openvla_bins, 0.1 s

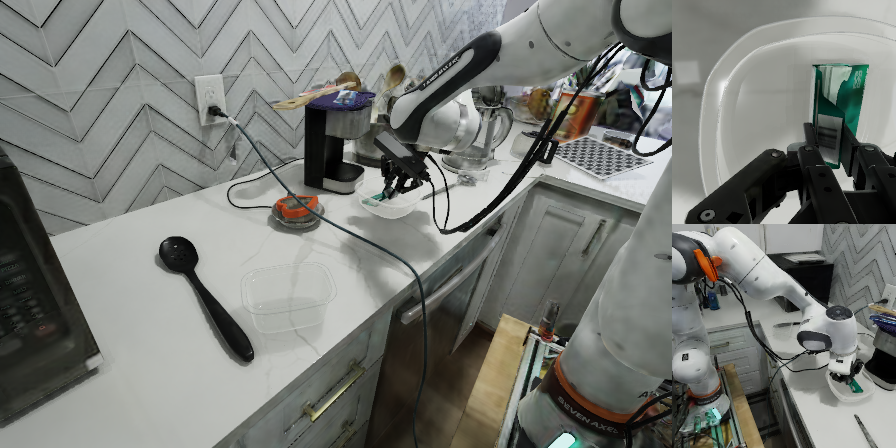R 147 -87 951, -30 66 69, -64 -67 37, 21. Camera 477, 6 -84 -54

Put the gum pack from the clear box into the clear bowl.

128 128 128 128 128 129 105
